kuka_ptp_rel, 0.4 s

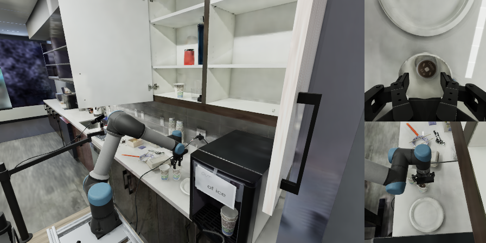R joints -188 -63 98 -124 -90 77, 624 51 121, -1 0 -100, -100 -9 1, 52. Camera -248 -848 890, 69 66 -29, 69 -72 0

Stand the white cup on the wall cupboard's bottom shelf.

PTP_REL {A1 0.02, A2 -1.71, A3 -1.49, A4 3.22, A5 0.00, A6 0.02}
GRIP(51.8)
